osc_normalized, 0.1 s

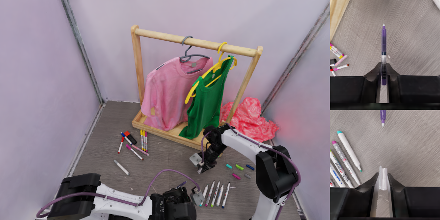R 250 -102 73, -40 49 -77, 78 63 -1, 14. L 140 24 80, 71 -33 -62, -69 -46 -55, 9. Camera -104 59 864, 68 4 -73, 7 -100 1

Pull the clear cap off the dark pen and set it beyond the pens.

[0.002, -0.008, 0.001, 0.034, 0.024, 0.003, 1.00, -0.014, -0.009, 0.012, -0.032, 0.000, -0.002, 1.00]
